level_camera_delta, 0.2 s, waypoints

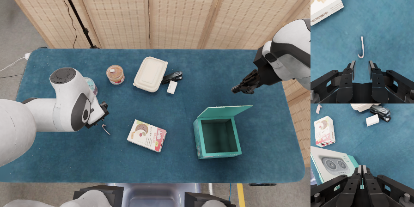R 317 612 305, -47 88 -2, 51 29 81, 1. L -245 759 226, 2 99 -10, -75 -5 -66, 26. Camera 847, 1 93 37, 100 -1 0

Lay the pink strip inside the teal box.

R500500500499500500499 L505515491499500500501
